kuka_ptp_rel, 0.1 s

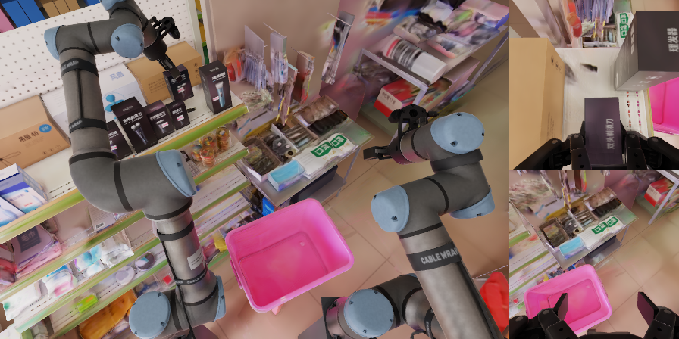R joints -72 -53 -111 -77 82 15, 374 -361 130, 49 1 -87, 1 -100 -1, 88. L joints -74 -118 -41 -104 72 68, 728 283 149, 20 -27 -94, -80 -60 1, 41. Camera -125 9 788, 57 0 -82, -1 -100 -1

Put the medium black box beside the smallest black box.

L: PTP_REL {A1 0.04, A2 0.06, A3 -0.09, A4 0.02, A5 0.00, A6 0.04}
L: GRIP(0.1)
